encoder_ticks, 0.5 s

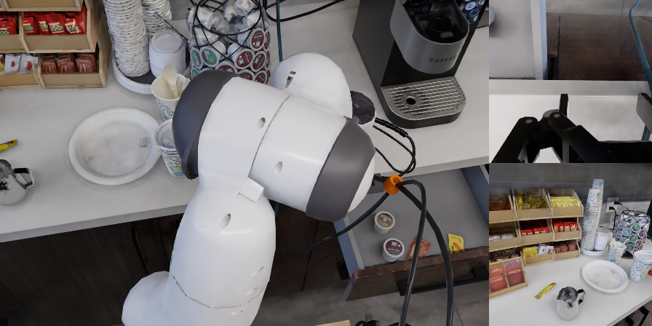R joints -48 14 13 -143 20 163 -60, 410 -280 48, 18 5 -98, -9 100 4, 70. Camera -212 -27 1107, 55 -8 -83, -14 -99 0
1496,2208,2198,424,2280,3904,1361,70

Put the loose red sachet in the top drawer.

1537,2139,2286,356,2376,3962,1363,70
